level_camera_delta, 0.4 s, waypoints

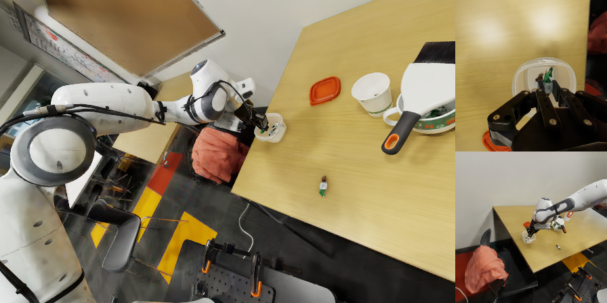R -318 553 592, -3 100 1, -74 -3 67, 19. Camera 636, -54 59 61, 74 67 0

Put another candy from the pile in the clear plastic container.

R504520504498502497481
